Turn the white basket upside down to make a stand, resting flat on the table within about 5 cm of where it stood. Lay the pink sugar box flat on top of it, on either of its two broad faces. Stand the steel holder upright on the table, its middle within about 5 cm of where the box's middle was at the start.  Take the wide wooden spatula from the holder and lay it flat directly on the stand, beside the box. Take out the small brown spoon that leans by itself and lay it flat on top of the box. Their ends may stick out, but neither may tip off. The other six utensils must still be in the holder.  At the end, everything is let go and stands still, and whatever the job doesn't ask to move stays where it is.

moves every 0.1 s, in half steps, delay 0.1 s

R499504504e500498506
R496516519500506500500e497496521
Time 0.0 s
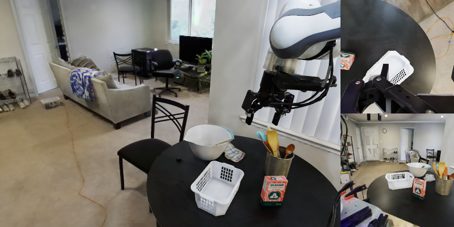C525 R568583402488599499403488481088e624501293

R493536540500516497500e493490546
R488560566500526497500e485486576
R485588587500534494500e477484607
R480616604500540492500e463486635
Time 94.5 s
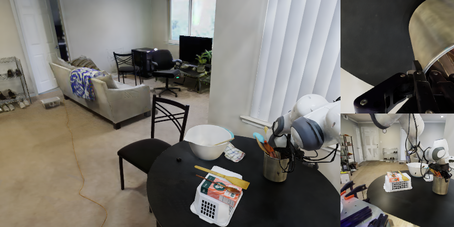C525 R662692505523594523425502566005e614575393

R460442411507532501495
R464444409507534501495
R461444404507538501495
R466446422507530501495e442412466
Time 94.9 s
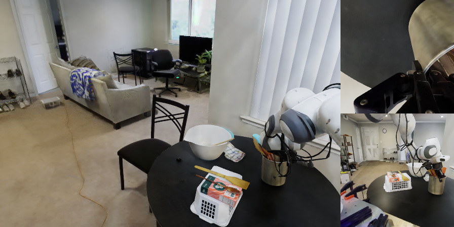C525 R655691493527594518437504577005e603566390

R459446421509530502495e442414460
R457446417509532502495
R457446408510536501495
R463446425510528501495
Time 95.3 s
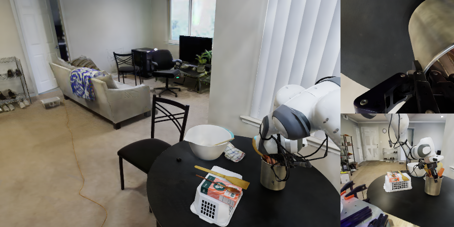C525 R649690483530594514449504586005e594561387

R459448421510528501495
R457452417509532502495
R457452408509536502495
R464454424509530502495
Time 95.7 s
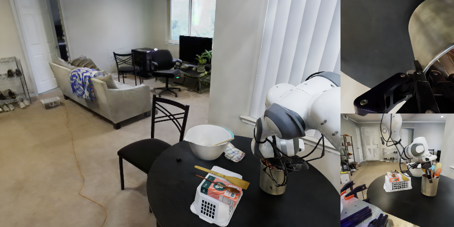C525 R643689473533594510462504592005e586557382

R461456418507530504495
R460458414507532504496
R458460404506534505495
R464458418506528505495
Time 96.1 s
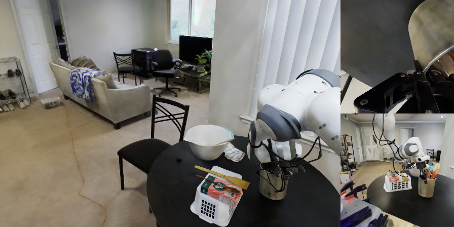C525 R636689462536593506477503597005e577554377

R463470417506520505495
R464478421505512507495
R469484425505508507496e490444464
R472484433507506507495
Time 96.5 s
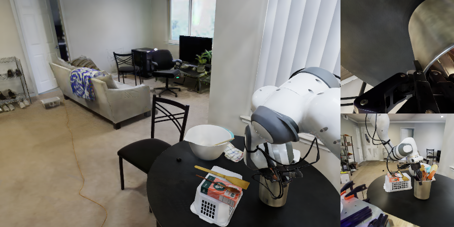C525 R631691451537593502483505598005e572553373

R478480450510504507495
R486478468510504507495
R489478476507504507495
R491486483507502507495
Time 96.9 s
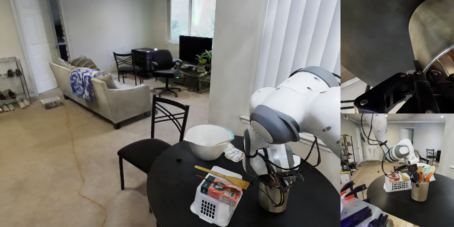C525 R629693447537593503484504599005e571552371

R492492485507502507495
R492492485507502507495
R492498485506502505495
R494502486506502505495
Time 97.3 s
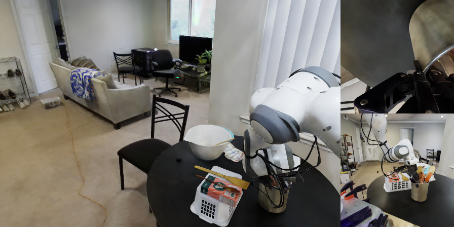C525 R629693447536593503484503599005e571552371

R494504489506502505495
R495506490506502505495
R495508490506502505495
R497506492506502505495
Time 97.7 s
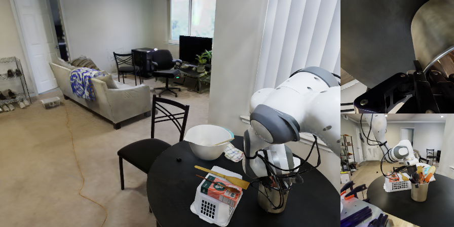C525 R629694446536593503485503599005e571552371

R498506493504500504495
R500504492
R500502492
R500502492
R500502492
R500502492
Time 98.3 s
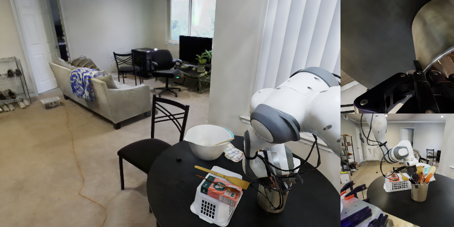C525 R628695446535593504485502599005e572552372

R500502492
R500500492
R500498492
R500498492
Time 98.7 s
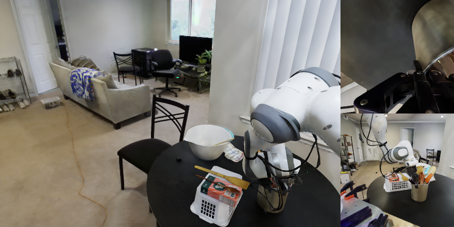C525 R628695446535594504486501599005e572552372

R500498492500498503532
R500498492500498503532
R501498493501498501530
R503492494501498501521
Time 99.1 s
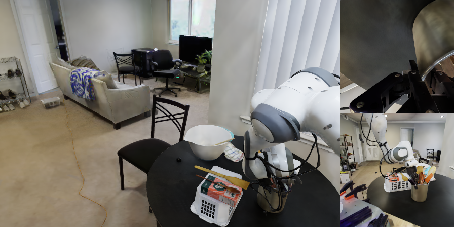C525 R628696446534594505485501599025e572552372

R498482496501500501512
R493472496
R486456495
R480442495
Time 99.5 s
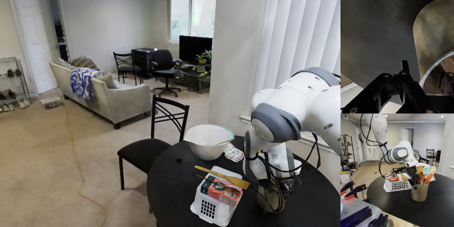C525 R628696446534594505485500599037e572551372

R476426491
R470418486
R475390480494502500520
R482366478494502500520
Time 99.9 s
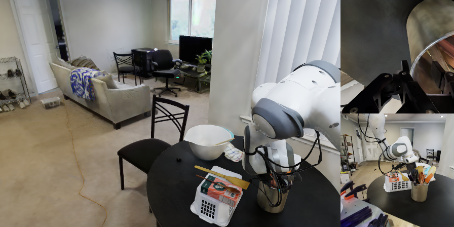C525 R626687447534594508484497599039e571546368

R489346476494502500539
R490338475493504502530
R489352471493506505530
R487368469493508505521e532406424
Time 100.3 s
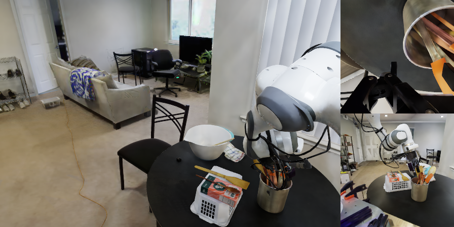C525 R626664448535593508482498598076e570534357

R489414471494508503512
R490452472496508502500
R493478475496506502500
R496488478496506499500
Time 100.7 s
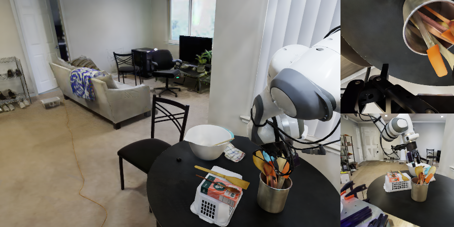C525 R625655447533594508483498598088e572526351

R496488483496506499500
R495486487497506497500
R493486490
R495490493
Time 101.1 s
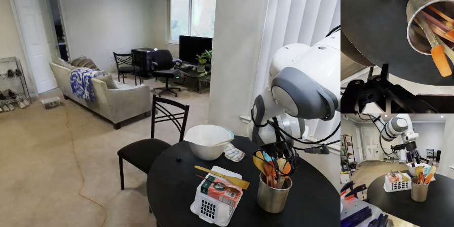C525 R625654445534594506484499599088e573526350

R497494494
hold
hold
hold
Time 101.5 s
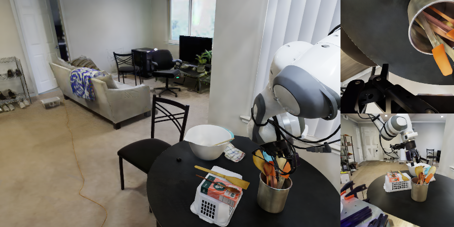C525 R624653444534594505486500599088e573525349

hold
hold
hold
hold
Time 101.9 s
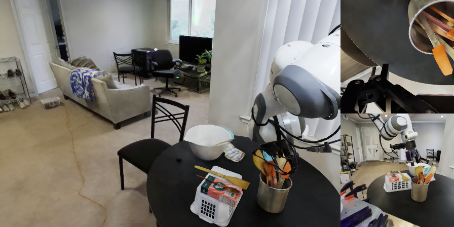C525 R624653444534594505486500599088e573524349

hold
hold
hold
hold
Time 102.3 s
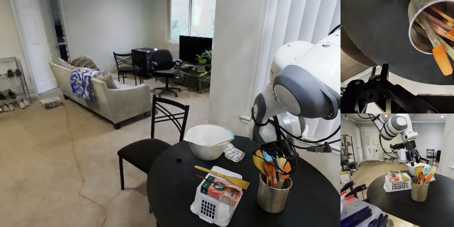C525 R624653444534594505486500599088e573524349

hold
hold
hold
hold
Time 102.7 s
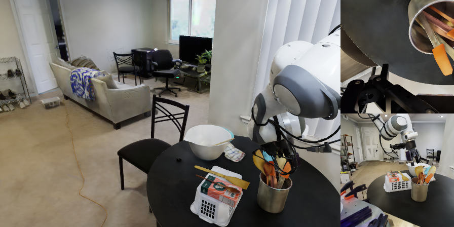C525 R624653444534594505486500599088e573524349

hold
hold
hold
hold
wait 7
done
